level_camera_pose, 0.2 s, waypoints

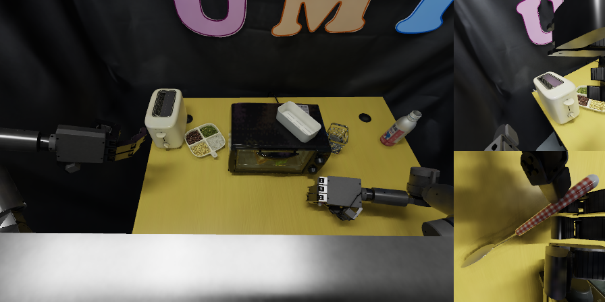R 359 800 272, 2 100 4, 75 1 -66, 0, tips -62 -89 111, -60 -95 120, -32 -96 100, -6 -90 64. L -375 536 405, -32 44 84, 94 6 32, 128, tips -62 48 147, -95 192 126, -74 219 119, -11 105 32. Base. Camera 835, 0 85 53, 100 0 0
R590700318502600504575501434000t500500500i500500500m500500500r500500500 L406634351468544584594506532128t500500500i500500500m500500500r500500500 B500500500

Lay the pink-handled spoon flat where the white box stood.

R589702319501600504575502434000i500499501m500501499 L406634351468544584594506533128
